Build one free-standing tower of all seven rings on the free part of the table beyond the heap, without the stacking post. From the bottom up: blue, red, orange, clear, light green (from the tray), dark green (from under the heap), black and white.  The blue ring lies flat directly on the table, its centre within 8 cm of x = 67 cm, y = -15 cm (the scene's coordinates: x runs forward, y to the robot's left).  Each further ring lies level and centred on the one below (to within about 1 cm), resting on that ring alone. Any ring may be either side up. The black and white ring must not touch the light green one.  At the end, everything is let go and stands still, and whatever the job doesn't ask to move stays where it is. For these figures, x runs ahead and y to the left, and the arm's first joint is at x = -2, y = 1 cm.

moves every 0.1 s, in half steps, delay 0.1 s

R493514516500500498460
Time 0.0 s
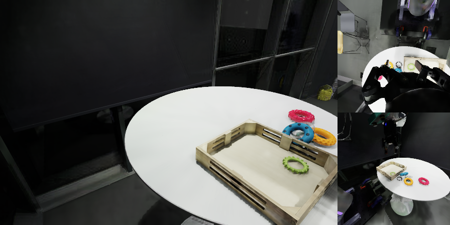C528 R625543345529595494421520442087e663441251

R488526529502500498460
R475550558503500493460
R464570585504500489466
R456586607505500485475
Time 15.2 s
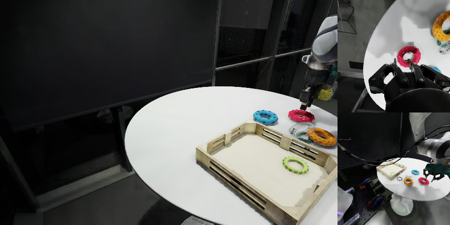C528 R645601430499600502420500440042e659475327

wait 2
R500514498
R500528498
R500542498
R500550500500500502500
R501544504
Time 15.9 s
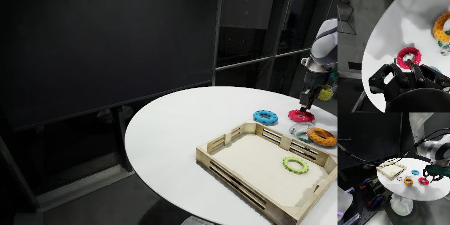C528 R645604429499600501420500440042e659476327

R502536508
R504522509
R506510509
R506502509
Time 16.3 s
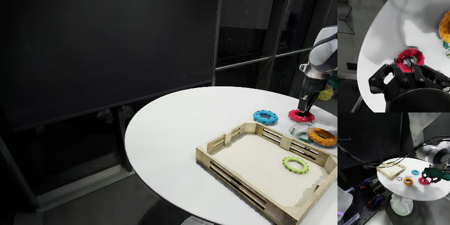C528 R645609429498600500420499440042e659479329

R506500507
R506500507
R505502505
R505502503502500500460
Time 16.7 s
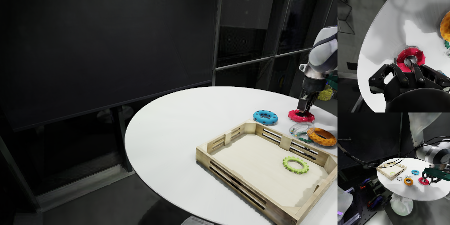C528 R645609429498600501420499440042e659479330

R504502501500500500460
R502502500500500500461
R502500500500500500470
R500500500500500500471
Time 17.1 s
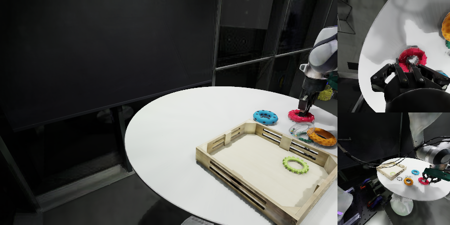C528 R645609430498600501420500440029e659479330

R500500500500500500471
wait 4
R494482499
R488464500
R456442503
R423424501
R383416497
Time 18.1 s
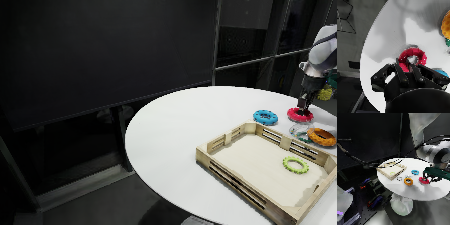C528 R644607432498600503420500440029e658479329

R360416494
R351420491493502497490
R356428493493502497490
R374458495493502497490
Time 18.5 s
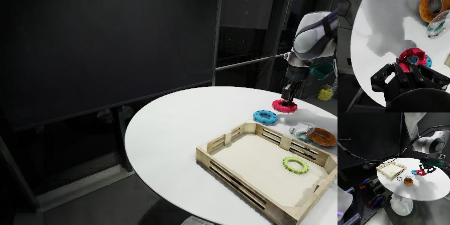C528 R624596433498600503421501439029e651477327

R393486497495502497490
R434518497495502497490
R467542499496502499490
R492536500496502499490
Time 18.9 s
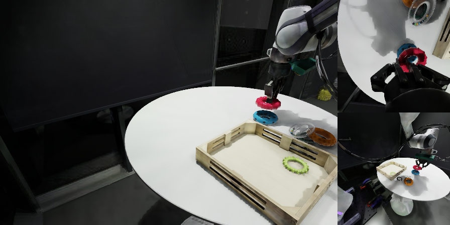C528 R608594432499600503421501439029e645478327

R500522502
R499504506
R497494507
R497492505
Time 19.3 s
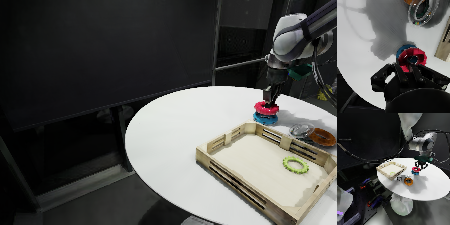C528 R608598432499600501421500439029e644481329

R498494502
R498496500
hold
R499498496
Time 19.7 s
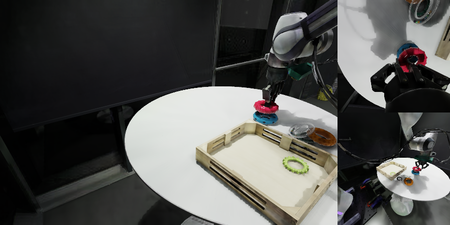C528 R608597433499600502420501440029e644481329

R499500494
R499500494
R497500495
R497500496
hold
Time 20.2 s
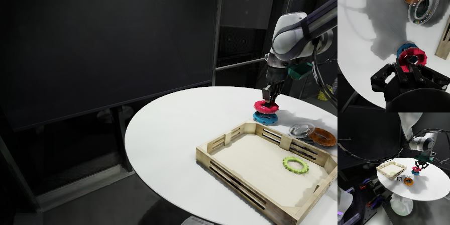C528 R607597433499600502420501440029e644481329

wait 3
R504512497498502500490
R507526494
R507532494498500498490
R507532496
